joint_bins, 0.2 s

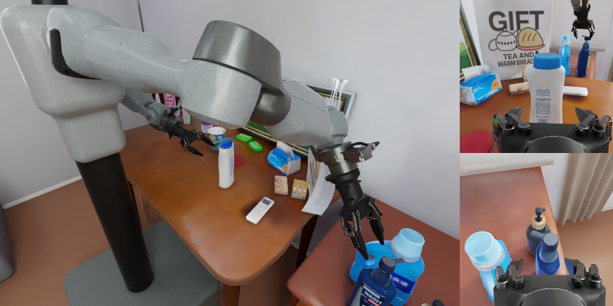R joints 14 11 -71 78 147 22 73, 378 -732 144, -7 -62 -78, -99 11 0, 70. L joints 16 -43 63 -105 -45 -2 0, 366 -95 136, 32 -88 -34, -94 -34 1, 88. Camera -108 -781 614, 56 65 -51, 76 -65 0

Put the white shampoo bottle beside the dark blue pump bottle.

128 118 124 166 107 132 127 254 116 153 117 129 123 122 177 254
